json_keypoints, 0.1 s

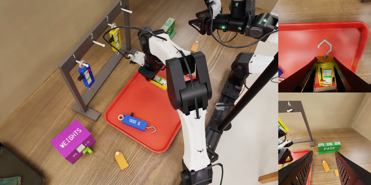R 263 -277 245, 93 -12 -35, -12 -99 1, 55. L 334 -56 65, 6 -10 -99, -6 -99 9, 36. Camera 110 415 794, 26 -44 -86, -86 -51 0
{"right": {"points": [150.8, -263.0, 286.0, 267.2, -240.1, 244.3, 258.0, -314.3, 244.8]}, "left": {"points": [326.9, -45.0, 183.8, 331.8, -84.5, 67.2, 335.4, -28.4, 62.0]}}

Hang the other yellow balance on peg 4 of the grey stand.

{"right": {"points": [150.7, -263.2, 285.9, 267.0, -240.0, 244.0, 257.7, -314.9, 244.6]}, "left": {"points": [325.0, -33.7, 216.2, 342.6, -87.7, 108.0, 339.7, -44.4, 95.4]}}
